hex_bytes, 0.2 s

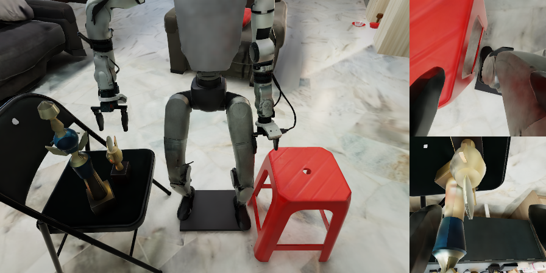R -327 576 665, -1 91 -41, 99 -5 -12, 75. L 223 694 674, 9 92 -37, -97 0 -24, 75. Camera 798, -1 68 73, 100 1 0

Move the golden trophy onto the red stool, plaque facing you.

7FB7FC7FD7FE810812000800800800800800800000
